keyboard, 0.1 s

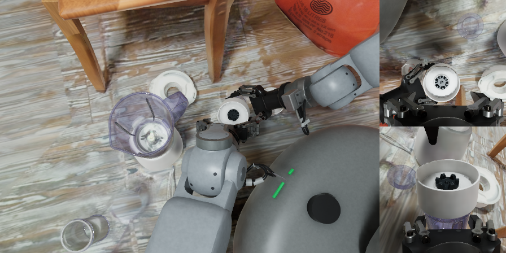R 123 922 230, -67 74 0, -39 -35 85, 69. L 99 788 170, 21 87 46, -98 20 7, 97. Camera 1007, 0 98 19, 100 0 0

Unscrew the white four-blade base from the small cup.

R> x41 L> d1 w1
